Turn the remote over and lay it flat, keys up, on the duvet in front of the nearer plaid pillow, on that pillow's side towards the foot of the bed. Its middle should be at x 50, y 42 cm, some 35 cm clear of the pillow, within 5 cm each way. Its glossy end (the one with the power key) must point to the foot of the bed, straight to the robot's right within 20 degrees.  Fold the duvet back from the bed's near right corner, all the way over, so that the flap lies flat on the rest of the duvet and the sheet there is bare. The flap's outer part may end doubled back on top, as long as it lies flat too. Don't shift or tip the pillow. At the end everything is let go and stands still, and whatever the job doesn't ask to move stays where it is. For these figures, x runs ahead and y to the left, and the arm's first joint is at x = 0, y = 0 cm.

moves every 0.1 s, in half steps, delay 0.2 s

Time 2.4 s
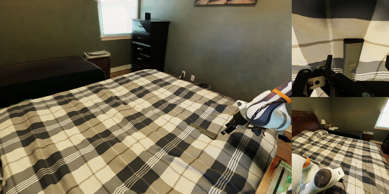C531 R629657414470592527432499426086e671507348

R498494516
R501494513
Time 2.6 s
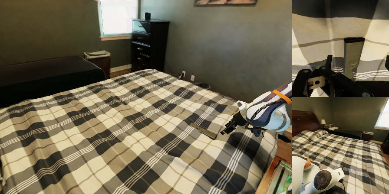C531 R628657415469591527432499426086e672508348

R504496509
R504500505
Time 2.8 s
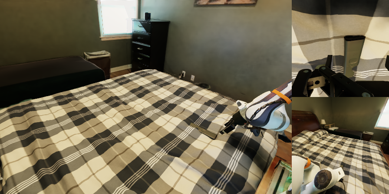C531 R628657416469591528433499426086e672508348

hold
hold
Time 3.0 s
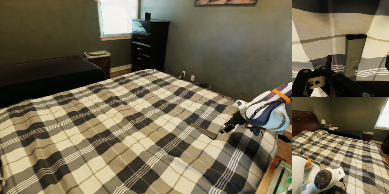C531 R629657417469591528432500426086e673508348

hold
hold
